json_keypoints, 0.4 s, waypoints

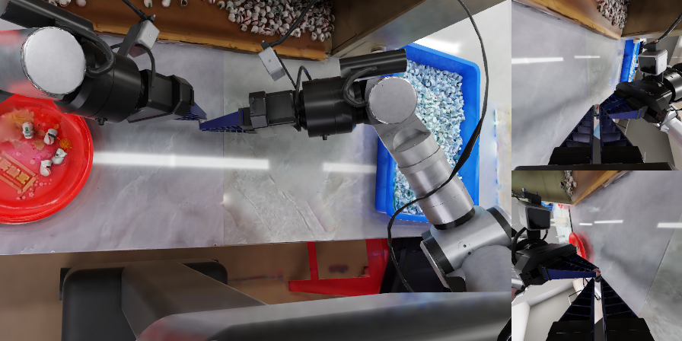R 296 7 72, -3 84 -55, 3 -54 -84, 12. L 312 19 74, 3 -84 -55, 2 -54 84, 11. Camera 155 200 715, 10 -40 -91, -1 -92 40
{"right": {"points": [299.6, -93.3, 137.7, 295.6, 15.9, 85.7, 296.5, -1.5, 58.9]}, "left": {"points": [308.1, 119.9, 139.6, 312.6, 10.9, 87.2, 311.9, 27.9, 61.0]}}

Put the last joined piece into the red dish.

{"right": {"points": [300.7, -109.9, 149.6, 296.4, 3.1, 103.3, 297.5, -21.7, 65.1]}, "left": {"points": [306.6, 122.0, 140.3, 311.8, 16.2, 83.0, 311.4, 27.1, 66.3]}}
